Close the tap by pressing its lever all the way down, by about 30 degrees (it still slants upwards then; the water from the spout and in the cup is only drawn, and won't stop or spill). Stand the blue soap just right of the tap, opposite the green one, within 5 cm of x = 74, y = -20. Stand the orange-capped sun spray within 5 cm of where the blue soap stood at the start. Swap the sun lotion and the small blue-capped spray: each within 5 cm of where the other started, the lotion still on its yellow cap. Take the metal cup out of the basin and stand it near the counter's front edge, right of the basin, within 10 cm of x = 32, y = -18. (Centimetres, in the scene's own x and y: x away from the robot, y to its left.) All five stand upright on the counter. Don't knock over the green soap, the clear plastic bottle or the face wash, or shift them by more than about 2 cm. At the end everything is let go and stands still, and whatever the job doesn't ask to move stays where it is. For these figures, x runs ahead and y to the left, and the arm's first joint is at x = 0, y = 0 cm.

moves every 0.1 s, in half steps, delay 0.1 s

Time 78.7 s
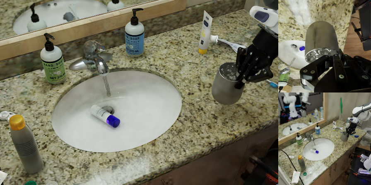C545 R565663416456587479535496407007e608546327

R528548475
R517546482
R512542486
R507538487
R505528488
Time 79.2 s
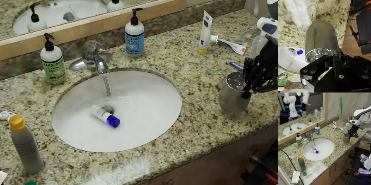C545 R570670414456588479536496407007e609546328

R501518489
R498512488
R498508488
R496506489
R496506489
R497506490
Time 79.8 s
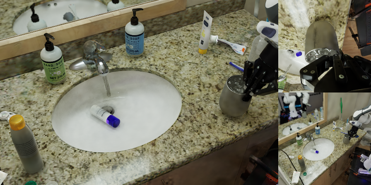C545 R570672414457588479536495407007e608546330

R498504492
R498502494
hold
hold
R500496500
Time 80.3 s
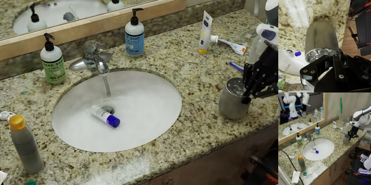C545 R570673413457587478537495407007e609546330

R500496500
R500496500
hold
hold
hold
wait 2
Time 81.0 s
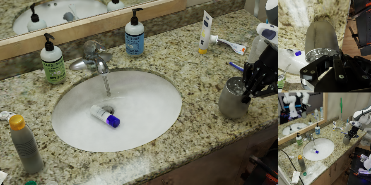C545 R570673413456587479537496407007e609546329

hold
R502500499498502501540
R502500499498502501540
R500500500498502501539
R500500500498502501530
R506482506497502499521
